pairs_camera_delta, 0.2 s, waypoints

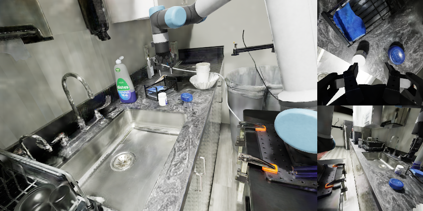R 36 -177 853, 15 88 46, 98 -20 6, 50. Camera 421, -15 -87 -46

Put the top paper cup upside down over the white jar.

position x=+77 y=-59 z=+30 rotation rx=+0.3 ry=-0.2 rz=+0.2
